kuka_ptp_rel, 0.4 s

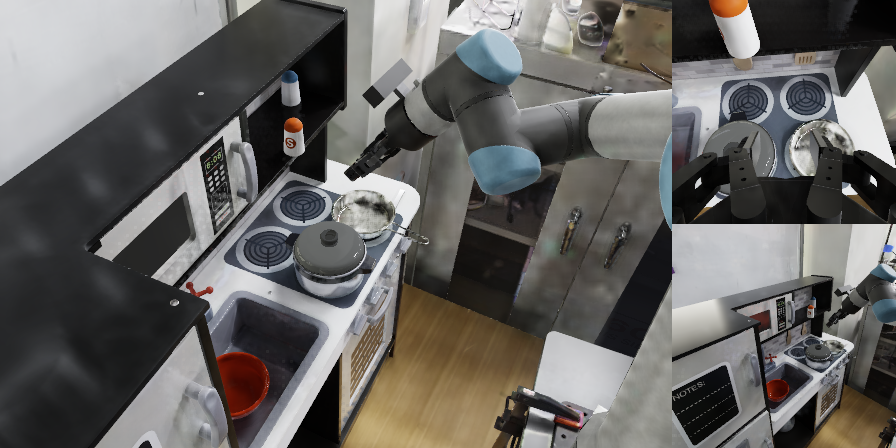R joints -230 -86 120 -152 -65 -37, 538 -266 196, 60 -5 -80, -11 -99 -2, 46. Camera 279 425 772, 29 -66 -70, -91 -41 0

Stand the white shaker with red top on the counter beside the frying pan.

PTP_REL {A1 3.04, A2 1.49, A3 -2.71, A4 -8.80, A5 4.35, A6 5.13}
GRIP(55.7)
